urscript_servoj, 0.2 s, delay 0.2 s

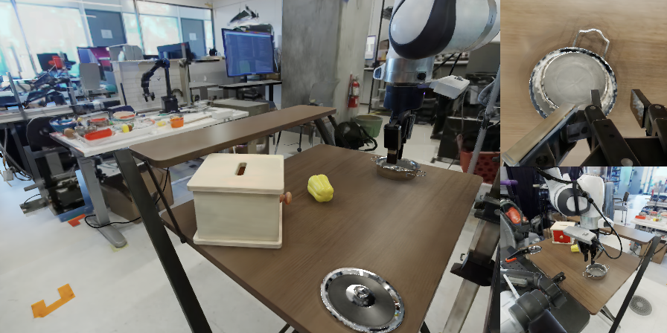R joints 8 38 -15 -123 20 158 -27, 543 -86 63, -2 -2 -100, -9 100 -2, 36. Camera 342 559 287, 69 -62 -37, -68 -73 -4
servoj([0.1479, 0.6621, -0.2644, -2.1393, 0.3439, 2.7635, -0.4671])
rq_move(153)

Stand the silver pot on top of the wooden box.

servoj([0.1036, 0.6928, -0.2227, -2.1198, 0.3732, 2.7833, -0.5010])
rq_move(152)
